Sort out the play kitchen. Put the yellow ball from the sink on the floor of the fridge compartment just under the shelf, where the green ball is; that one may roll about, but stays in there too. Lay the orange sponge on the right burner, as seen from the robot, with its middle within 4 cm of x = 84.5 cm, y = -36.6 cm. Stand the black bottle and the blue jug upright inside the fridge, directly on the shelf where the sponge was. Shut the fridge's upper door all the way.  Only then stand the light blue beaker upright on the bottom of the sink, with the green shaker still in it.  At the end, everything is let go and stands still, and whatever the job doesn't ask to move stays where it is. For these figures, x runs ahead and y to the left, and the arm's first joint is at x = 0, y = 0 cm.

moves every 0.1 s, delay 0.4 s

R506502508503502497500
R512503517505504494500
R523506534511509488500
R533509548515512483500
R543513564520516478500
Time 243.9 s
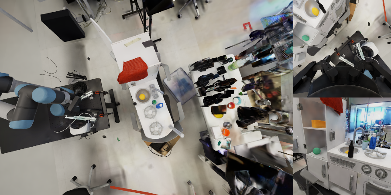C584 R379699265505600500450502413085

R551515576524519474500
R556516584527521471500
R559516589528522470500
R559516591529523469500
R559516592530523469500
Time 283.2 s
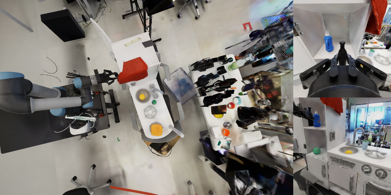C584 R438720319587537532534501406028

R510500503
R520500506
R539501513
R556501520
R563503523
R566504524
R557505521
R547506518
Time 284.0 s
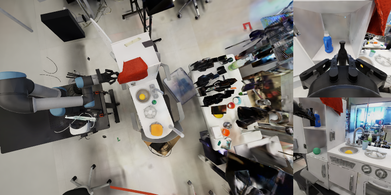C584 R442720321587537532534501406028

R533507513
R522509509
R513509505
R507508503
R503506502
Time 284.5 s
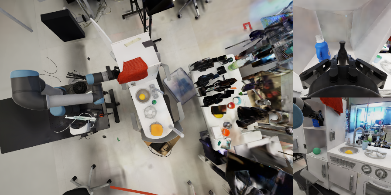C584 R459721327587537532534501406028

R501503502
R501502501
hold
hold
hold
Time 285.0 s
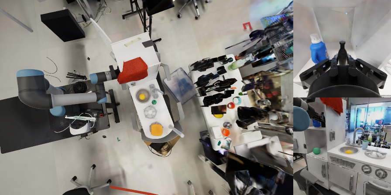C584 R464723328587538532534501406028

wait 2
R500499500500500500527
R500499500499500500527
R500499500499500500527
R499499500500500500527
R489499497500500500527
R480499493500500500513
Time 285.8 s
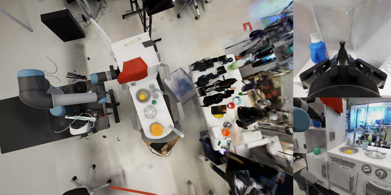C584 R464724329587537532534501406028

R460499486
R443498480
R429499472
R420499466
R429505458499500503500
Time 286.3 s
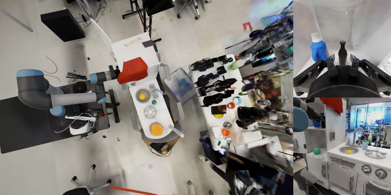C584 R463724329587538532534500406055

R441510450498501505500
R466521438497501509500
R486529427496500513500
R504537416495500516500
R515542409494500518500
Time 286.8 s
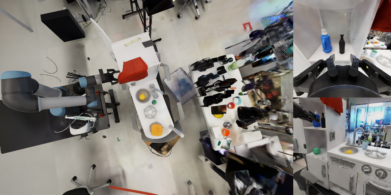C584 R443724320587538532534500406055

R528547409493500521500
R537551411492500524500
R552554425491500527500
R564557439490500531500
R575556462489500533500
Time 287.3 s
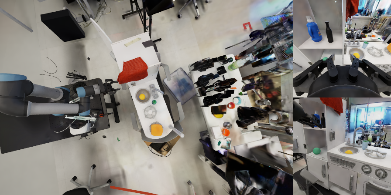C584 R440732298581551529534500406055

R583555481489500534500
R581549496489500532500
R576544507490500529500
R560535510492500523500
R547527510494500518500
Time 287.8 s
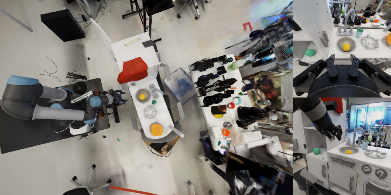C584 R456748277563575523534500406055

R530518508496500512500
R517511505497500508500
R509507503498500504500
R504504501
R502503500
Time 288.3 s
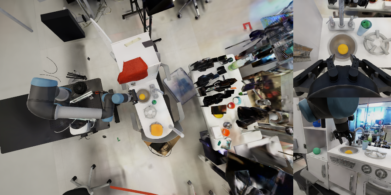C584 R477760278540591515534500406055

R501503500
R500502500
hold
hold
hold
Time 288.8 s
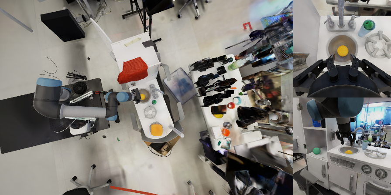C584 R481762279535593513534500406055

hold
R503509501501500500515
R507519502501500500515
R513533504501500500515
R519545506500500500515
R520548507500500500508
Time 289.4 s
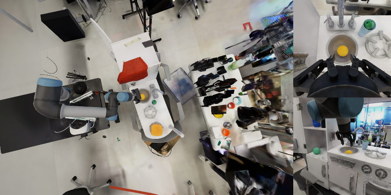C584 R481762279535593512534500406055

R520547507
R517540506
R514533504
R511524503
R508518502
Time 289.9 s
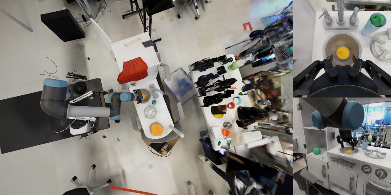C584 R484772280535593513534500406070

R506511501
R504506501
R503503501
R502501500
hold
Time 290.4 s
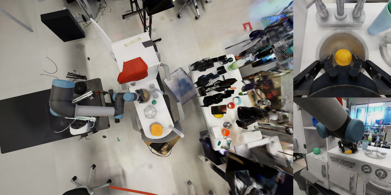C584 R488781282535593513534501406070

hold
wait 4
R500499500500500500460
R499499500500500500460
R499499500500500500460
hold
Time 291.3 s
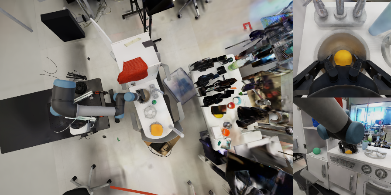C584 R489783282535593513534500406070

R498489500500500500460
R497479499500500500460
R493460499500500500460
R490445498500500499460
R477443496501500497490
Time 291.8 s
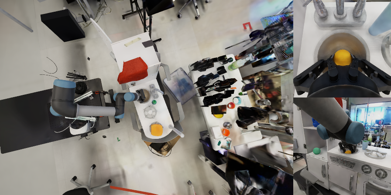C584 R489783282535593513534500406052

R465446495502500495490
R443459493503500492490
R425471492504500490490
R409483495505500487490
R399491498505500485490
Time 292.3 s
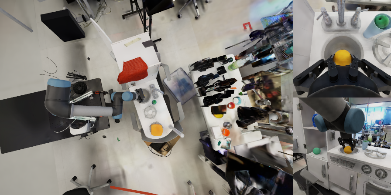C584 R486772282536593513534500406052

R400502512506500483490
R404510524506500482490
R417522545507500481490
R429531561507500480490
R443538576507500481490
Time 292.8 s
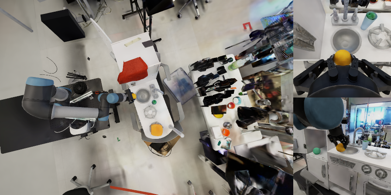C584 R464764280546587517534500406052

R454542586507500481490
R470539586506500484490
R484534583505500487490
R494525567504500491490
R501518553503500494490
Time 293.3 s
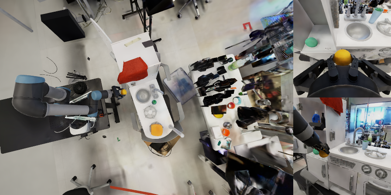C584 R441770294562575522534500406052

R503511535502500496490
R503507521
R502504511
R501502506
R501501503
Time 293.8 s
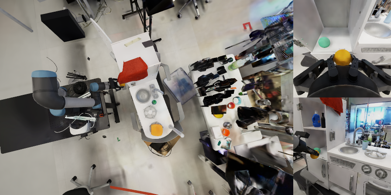C584 R436780316571566526534500406052

hold
hold
hold
hold
hold
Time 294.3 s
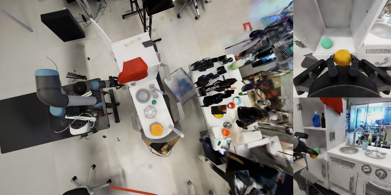C584 R437781320572564526534500406052

R509501503
R519503507
R538505514
R554508519
R563511522
R566514524
R560516521
R553517519
R539517514
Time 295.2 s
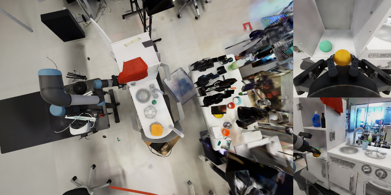C584 R445782323572564526534500406052

R528517510
R517515506
R509513503
R504509502
R502506501
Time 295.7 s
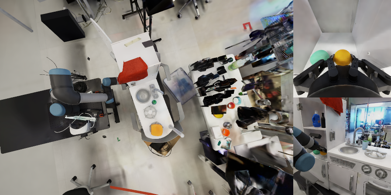C584 R462786329572564526534500406052

R501503500
hold
hold
hold
hold
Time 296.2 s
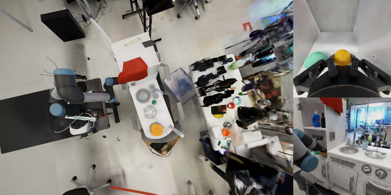C584 R465789331572564526534500406052

R500500500500500500518
R500500500500500500518
R500500500500500500518
R500500500500500500518
R491495497500500500518
R482489494500500500506
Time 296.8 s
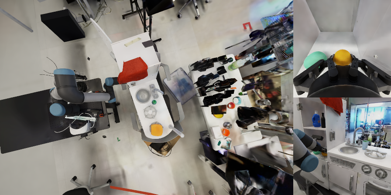C584 R465790331572564526534500406052

R462479487
R446469481
R428460478
R414454477500501498500
R406449483501503497500
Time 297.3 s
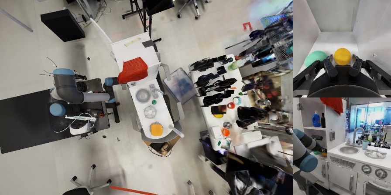C584 R464789330572564526534500406070

R401445489501505495500
R400441502501508494500
R401438512502509493500
R406436526502511493500
R410435536502512492500
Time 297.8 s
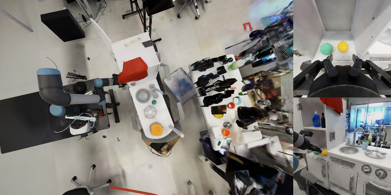C584 R445779325572564526534500406070

R416434548501514493500
R421434557501515493500
R428435566501516493500
R433434573501516493500
R439434579501517492500
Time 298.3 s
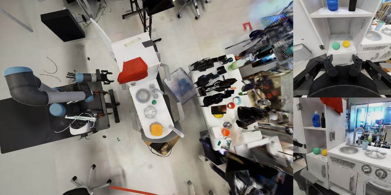C584 R414759329579558519524500403070

R444434584500517492500
R452436589500518492500
R459438594500518492500
R471442599499518491500
R481445602499519491500
